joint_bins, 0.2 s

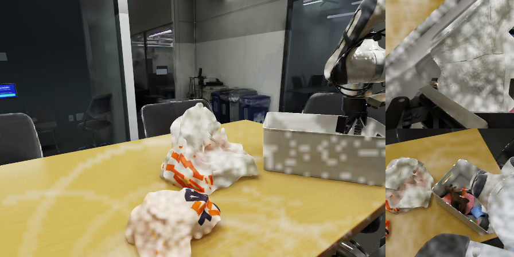R joints -17 25 -18 -121 8 147 -41, 476 -341 81, -2 -6 -100, -2 100 -6, 88. Camera 23 558 360, 85 -45 -26, -47 -88 -1

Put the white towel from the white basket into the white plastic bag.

127 131 129 128 129 131 127 255
